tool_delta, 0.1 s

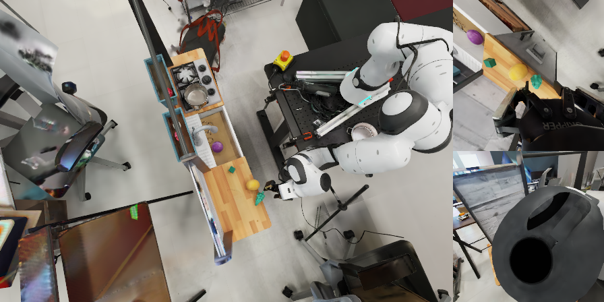R 225 1170 24, -44 89 -9, 79 34 -52, 67. Camera 1244, 0 98 20, 100 0 0

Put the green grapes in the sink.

R493501506501498501499
